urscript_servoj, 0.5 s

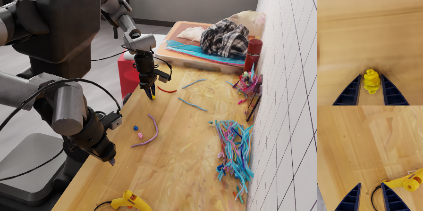R joints -31 -99 51 -118 82 -45 42, 280 -307 162, 10 32 -94, 95 -31 0, 29. L joints 1 56 -34 -123 -151 -74 -133, 226 267 14, 17 -1 -99, -6 -100 0, 28. Camera 614 -822 831, -24 76 -61, 95 30 -1
servoj([-0.5330, -1.7201, 0.8921, -2.0670, 1.4291, -0.7776, 0.7410]) # right
rq_move(183) # right
servoj([0.0118, 0.9755, -0.6010, -2.1436, -2.6306, -1.2835, -2.3293]) # left
rq_move(186) # left

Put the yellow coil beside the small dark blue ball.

rq_move(184) # right
rq_move(218) # left
